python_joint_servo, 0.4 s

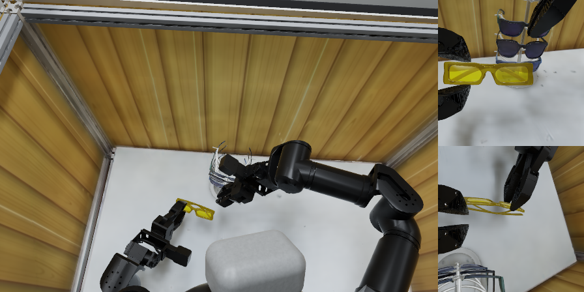R joints -82 -35 88 -107 -82 55 7, 385 50 183, 0 55 -83, 95 -25 -17, 14. L joints 35 26 4 -131 -62 -10 -35, 367 172 128, 71 -42 -57, -55 17 -82, 34. Camera 41 60 1270, 45 -1 -89, 2 -100 1
right.servo_j([-1.431, -0.608, 1.536, -1.872, -1.433, 0.962, 0.128])
right.gripper.move(0.014)
left.servo_j([0.617, 0.457, 0.068, -2.283, -1.074, -0.175, -0.608])
left.gripper.move(0.034)

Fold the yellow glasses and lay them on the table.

right.servo_j([-1.452, -0.646, 1.553, -1.922, -1.371, 0.957, 0.145])
right.gripper.move(0.015)
left.servo_j([0.529, 0.455, 0.049, -2.233, -1.048, -0.131, -0.712])
left.gripper.move(0.023)
